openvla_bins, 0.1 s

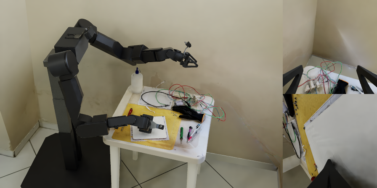R 51 184 1873, 27 17 95, -23 97 -11, 0. L 329 -186 1918, 92 38 3, -10 33 -94, 99. Camera 1232, 0 -83 -56

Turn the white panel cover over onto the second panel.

127 128 127 131 129 129 0 128 128 128 128 128 128 253
